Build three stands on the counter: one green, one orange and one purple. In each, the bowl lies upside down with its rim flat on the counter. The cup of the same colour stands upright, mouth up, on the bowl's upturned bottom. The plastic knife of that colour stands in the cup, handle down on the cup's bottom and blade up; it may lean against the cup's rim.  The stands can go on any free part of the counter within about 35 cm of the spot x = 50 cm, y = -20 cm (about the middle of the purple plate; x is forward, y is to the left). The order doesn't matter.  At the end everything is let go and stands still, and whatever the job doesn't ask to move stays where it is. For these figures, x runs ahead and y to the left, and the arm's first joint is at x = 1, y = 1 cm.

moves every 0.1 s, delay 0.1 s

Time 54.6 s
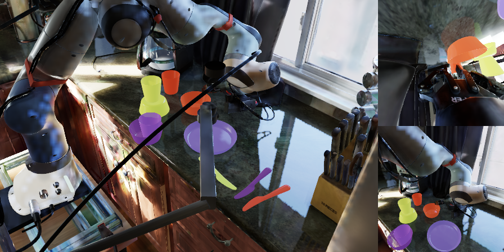C537 R519668532445555562418477448034e460569455

R501497502
hold
hold
hold
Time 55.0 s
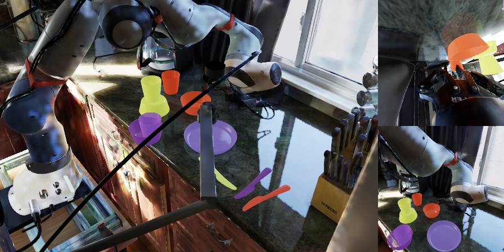C537 R519667533444553564418478447034e460569455

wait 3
R496511504
R493523507
R493532507
R495539506
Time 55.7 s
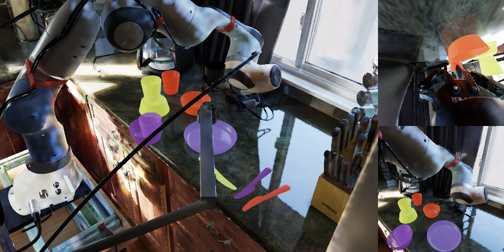C537 R518669534443552564419478446034e461571455

R498531505
R500520504
R501509503499501498466
R503503503498501497466
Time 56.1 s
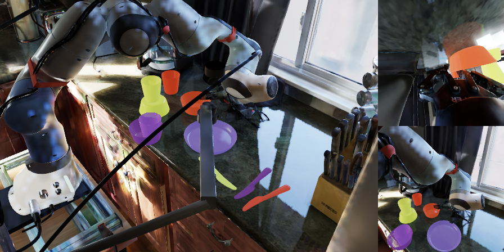C537 R517677534442551564419477446033e463574456

R503502503498501497469
R501502503499501498479
R499501501499500499489
R499501500499500499494
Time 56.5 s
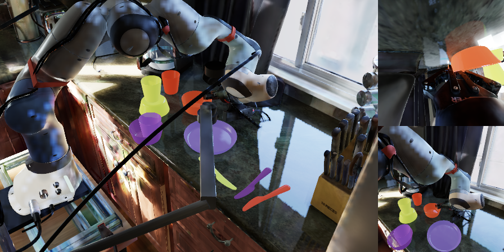C537 R518678535444552564419478446007e463574456

R499502499499500500494
R499502498499500500494
R498502498
R498502498
R498502498
R498502498
R498488498
R498473498
R498451497
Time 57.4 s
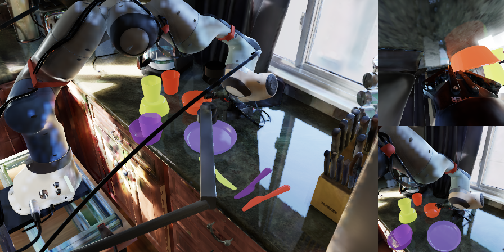C537 R518677536444553564418478446006e462573456

R497432497
R490440490
R483457482
R483477481487511517494
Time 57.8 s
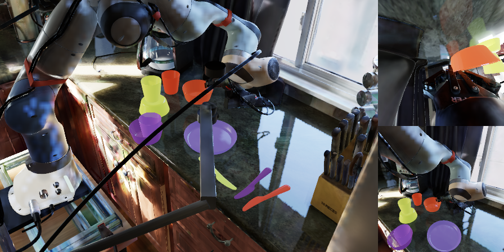C537 R518663536446555564417480447006e458567456

R485490484475524533494
R489493490466533544494
R492492496462538549494
R494490500461540550494
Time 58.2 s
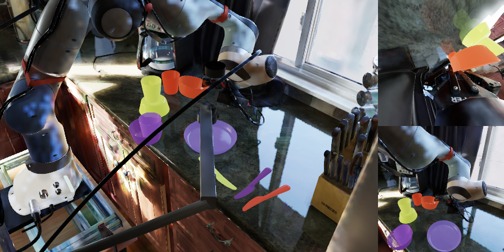C537 R516663531446555563421441484006e455563455

R495488502460541551494
R496487502460541552494
R496486501460541552494
R496487501460541552494
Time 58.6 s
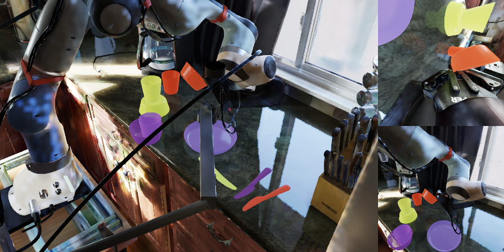C537 R515663531446555563457417535006e454563457

R496487501460541552494
R496487501459542552494
R496488502459542553494
R496488502459542553494
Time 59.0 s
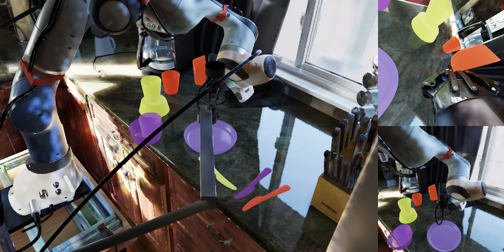C537 R515663530446555563520435574006e453563459

R495488502459542553494
R495488502459542553495
R495488502459542554495
R491484496470524544495
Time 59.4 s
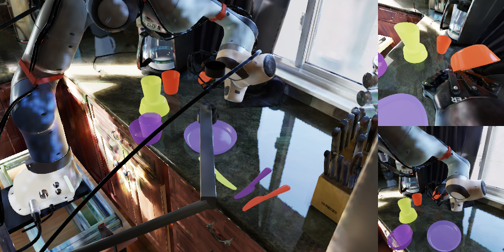C537 R515663530446556563572492569006e452563460

R486480490482505534495
R485485485492491527495
R488495481496484523495
R493508483498482521495
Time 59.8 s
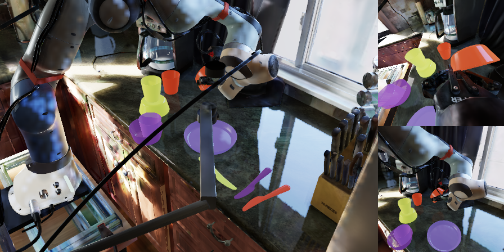C537 R510658528435548559575528559006e454565461

R498515487499482519495
R501516491500483516495
R503511494500487512495
R505507495499489510495
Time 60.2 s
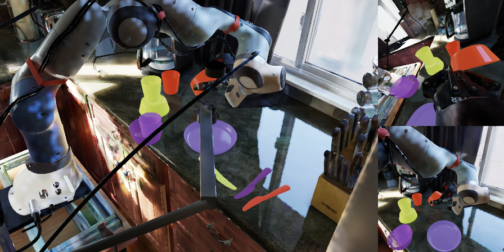C537 R507662525421538549561539569006e463577463

R505503495499490509495
R505501494499490509495
R504503494500490509495
R504505493500490510495
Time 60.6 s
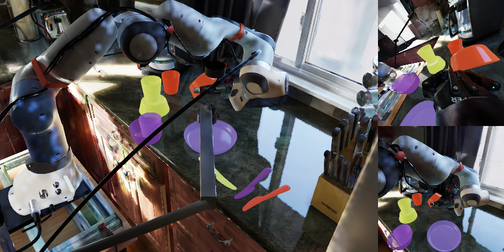C537 R507665525415532542552543574006e468587464

R504505493500491509495
R504503493499493507495
R504500492499495505495
R504496492499496503495
